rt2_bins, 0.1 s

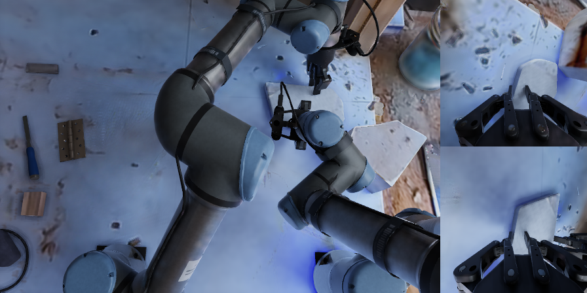R 428 -194 32, 37 -3 -93, 92 -8 38, 31. L 551 -250 32, -34 -9 -94, -91 -21 35, 33. Camera 74 16 973, 29 2 -96, 3 -100 -1

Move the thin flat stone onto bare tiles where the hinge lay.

0 128 128 128 128 128 128 168 128 128 129 128 128 128 158
